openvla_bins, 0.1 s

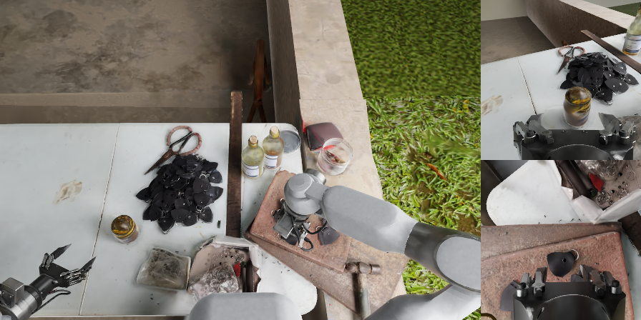R 155 222 1072, 2 48 88, -81 -50 29, 53. L -460 267 1001, 32 -39 86, 92 34 -19, 88. Camera 1181, -1 -48 -88

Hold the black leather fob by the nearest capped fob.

128 128 128 128 128 128 154 128 128 128 128 128 128 255
